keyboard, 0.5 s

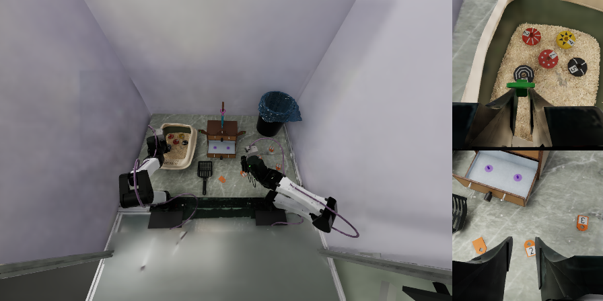R 145 787 385, -28 51 82, 95 0 33, 35. L -374 853 529, -16 49 86, 98 0 18, 13. Camera 957, 4 86 50, 100 -4 0

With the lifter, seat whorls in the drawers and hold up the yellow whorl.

R> x1 L> d2 r21 s9 k1 x13
